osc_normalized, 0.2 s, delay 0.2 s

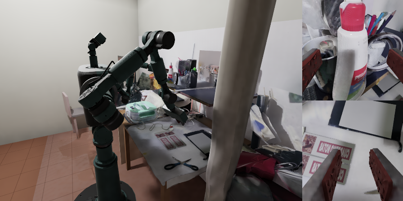R 471 -163 206, 55 15 -82, 26 -97 0, 27. L 554 205 473, 85 -49 -21, -50 -87 0, 66. Camera -37 -916 680, 35 87 -34, 93 -37 0

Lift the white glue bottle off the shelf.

[0.000, 0.000, 0.000, 0.000, 0.000, 0.000, 0.40, 0.056, -0.027, -0.018, 0.000, 0.000, 0.000, -0.51]
